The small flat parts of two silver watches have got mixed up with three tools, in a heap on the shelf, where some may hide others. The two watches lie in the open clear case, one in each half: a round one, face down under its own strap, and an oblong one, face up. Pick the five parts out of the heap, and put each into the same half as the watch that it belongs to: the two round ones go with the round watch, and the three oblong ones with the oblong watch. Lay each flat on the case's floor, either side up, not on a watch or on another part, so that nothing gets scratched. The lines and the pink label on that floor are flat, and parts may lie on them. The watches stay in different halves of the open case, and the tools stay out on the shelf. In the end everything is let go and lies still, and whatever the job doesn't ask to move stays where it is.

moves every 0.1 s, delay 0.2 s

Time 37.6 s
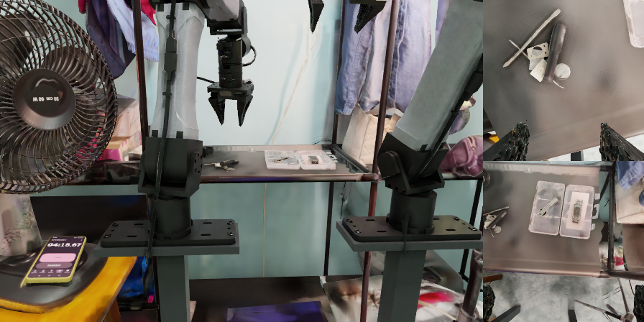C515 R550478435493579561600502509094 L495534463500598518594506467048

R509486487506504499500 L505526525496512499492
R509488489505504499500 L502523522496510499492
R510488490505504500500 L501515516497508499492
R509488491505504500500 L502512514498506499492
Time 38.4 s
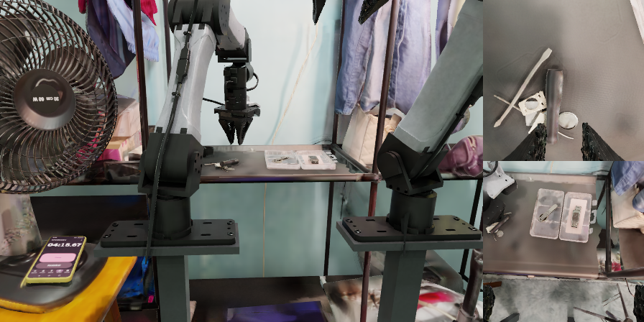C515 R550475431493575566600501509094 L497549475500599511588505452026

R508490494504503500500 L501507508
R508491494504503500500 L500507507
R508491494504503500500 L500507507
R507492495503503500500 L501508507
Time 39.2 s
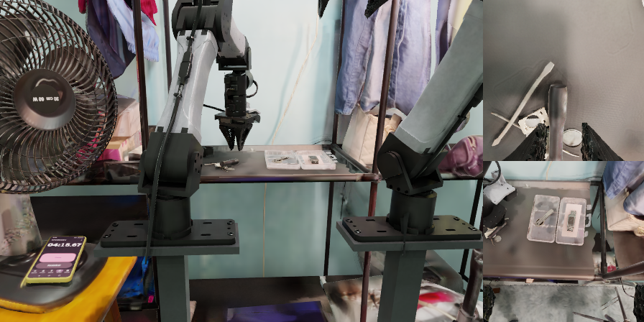C515 R552472429495572569600501507094 L497553477500600509587505451026

L501502504
L501502503
L501503503
L500503502
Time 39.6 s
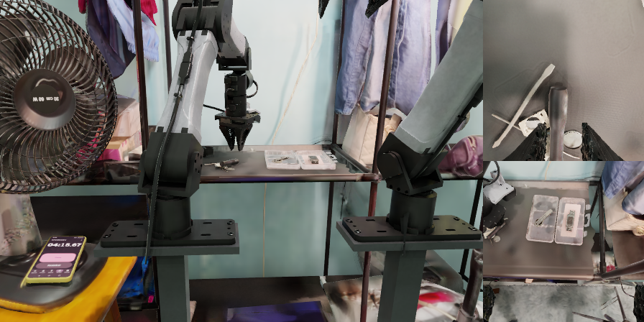C515 R553472429495572569600501506094 L497553478500600509587504451026

L500502501
hold
hold
hold
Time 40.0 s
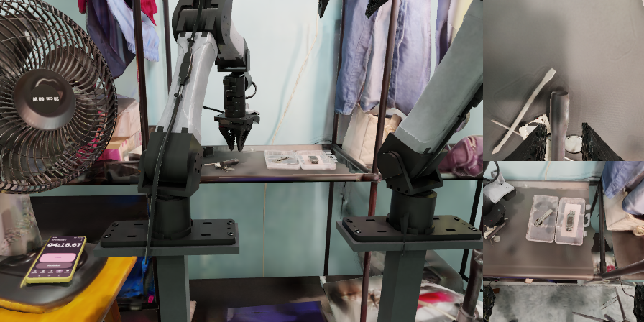C515 R553472429495572569600501506094 L497554479502600509587503451026

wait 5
L496504498498502501500
L491509498496503502500
L491513497495502502500
L493516496495501502500
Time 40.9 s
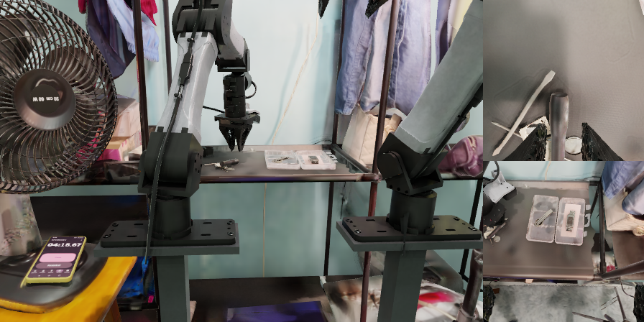C515 R553472429495572569600501506094 L497554479502600509587503450026

L496511494496501502500
L498509494496501502500
L498509494496501502500
L498508494496500502500
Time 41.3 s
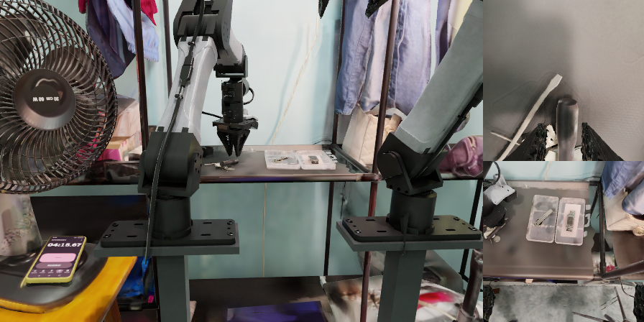C515 R553472429495572569600501506094 L496558479502600506586502449026

L497508494496500502500
L497507494497500502500
L497506494497500502500
L497507494497500502500
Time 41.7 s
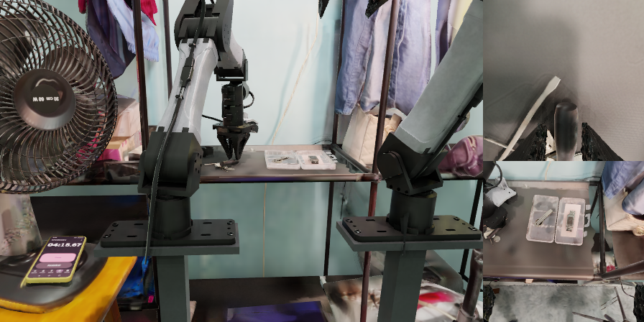C515 R553472429495572569600501506094 L495560479501600504586501448026

L497508493496500502500
L497509493496500502500
L497506494497500502500
L497504494497500502500
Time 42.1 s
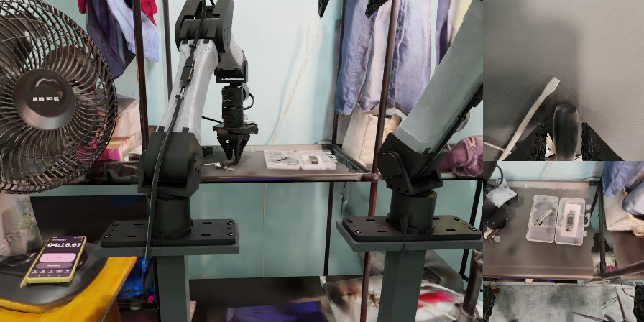C515 R553472429495572569600501506094 L495561479501600503586501448026

L497502495
L497502495
L497502495
L497502495
L498501495
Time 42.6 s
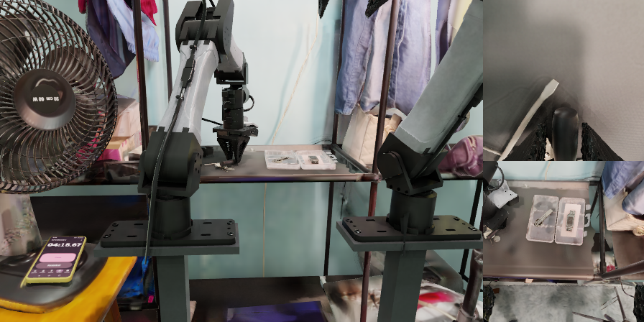C515 R553472429495572569600501506094 L495562478501600502586500448026

L498500496
L498500497
hold
hold
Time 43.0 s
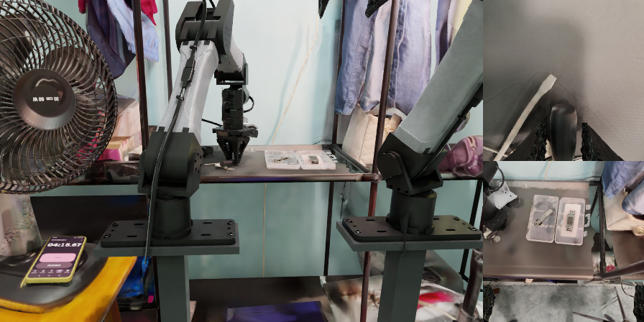C515 R553472429495572569600501506094 L495563477500600500586500448026

hold
hold
L500500500500500500495
L500500500500500500495
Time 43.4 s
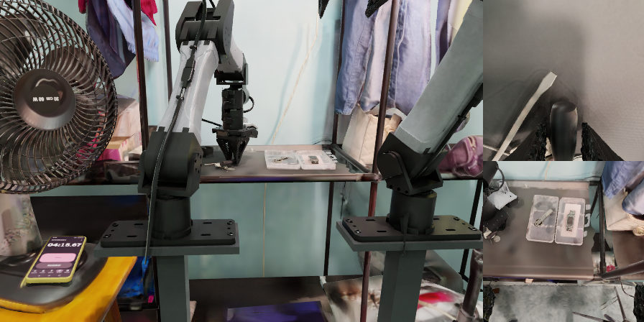C515 R553472429495572569600501506094 L495563477500600500586500448026

L500500500500500500492
L500500500500500500492
L500487500500500500492
L500475500500500500492
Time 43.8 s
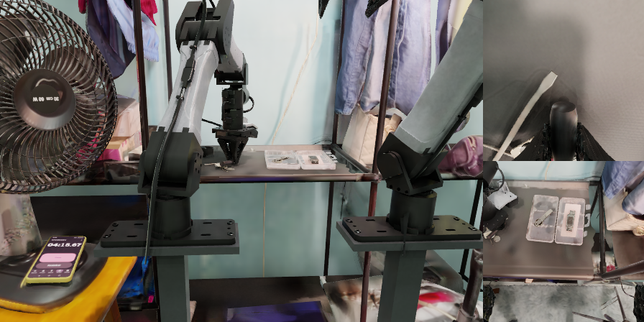C515 R553472429495572569600501506094 L495563477500600500586500448018

L506458503501501500495
L512447506501501500495
L524460509500502500506
L534480509498503500500
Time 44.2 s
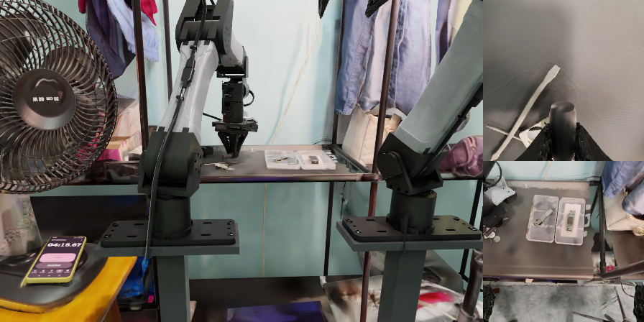C515 R553472429495572569600501506094 L495556479500600500586500448017

L536504502494503501500
L526524496492501502500
L513527495494500501500
L506524497497499501500
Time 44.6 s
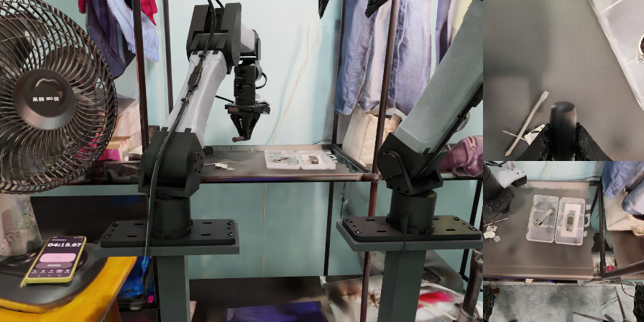C515 R553472429495572569600501506094 L504547485500600505583502444017

L503517500
L504518503
L504519506
L503520507502498499500
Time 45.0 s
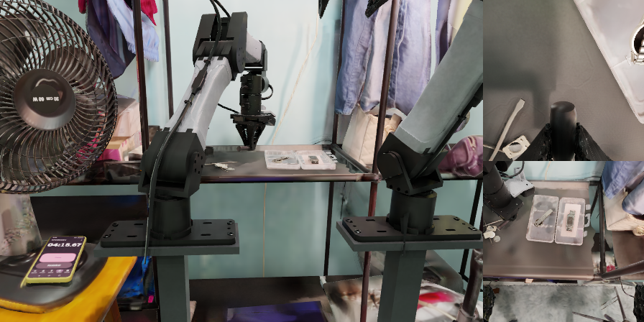C515 R553472429495572569600501506094 L507554482498600497582500443017

L503519507502498499500
L503518507503498499500
L504516506503499499500
L503515506503498499500
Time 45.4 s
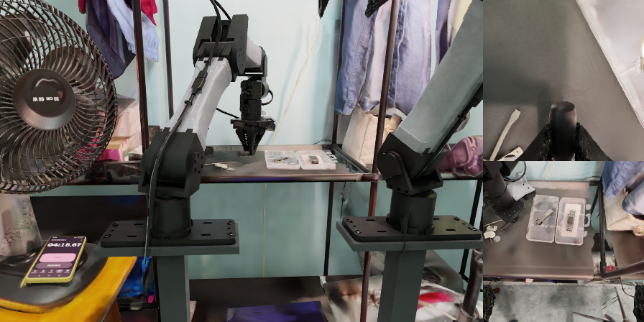C515 R553472429495572569600501506094 L507557482498600497582500443017

L504511508503498499500
L503510508503498499500
L503508507503498499500
L503507506503499499500
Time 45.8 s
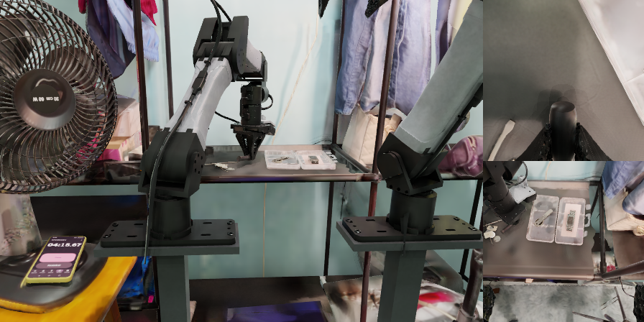C515 R553472429495572569600501506094 L507561482498600496582499443017

L503506505503499499500
L503506505
L503505505503499499500
L503502505503499499500
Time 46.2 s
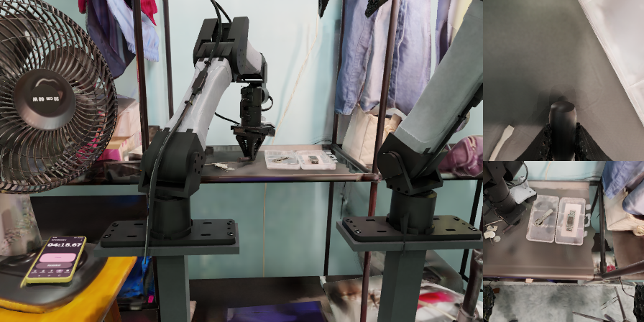C515 R553472429495572569600501506094 L507562482498600497582500443017

L502501504
L501501502
L501501502
L501501502501499500514
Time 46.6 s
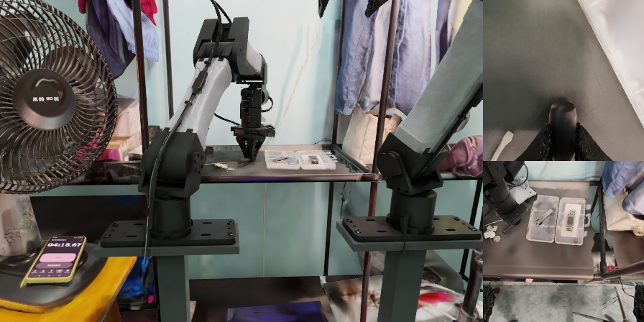C515 R553472429495572569600501506094 L507563482498600498582500443017

L501500502501499500508
L502484504504500498500
L502468506507500497500
L497453504507508498500
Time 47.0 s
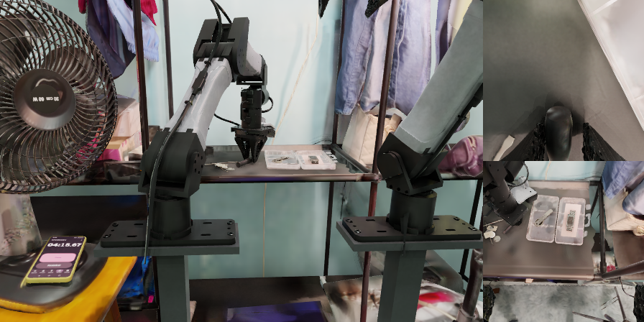C515 R553472429495572569600501506094 L507563483499600499583500444027

L494439501508515498500
L482441493508522499500
L470449483506526500500
L471464481504521501500
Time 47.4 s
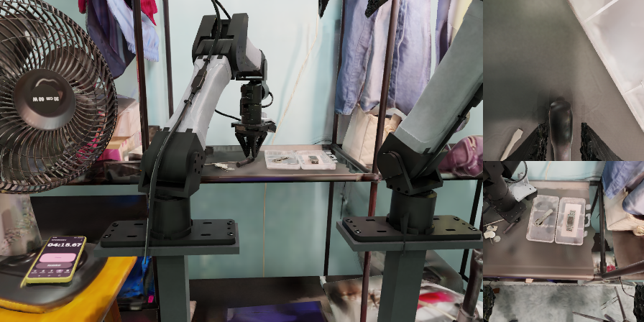C515 R553472429495572569600501506094 L508558484500600503579502439025

L470480484504522501500
L475491488505523501500
L477494487505522500500
L480491494507519500500
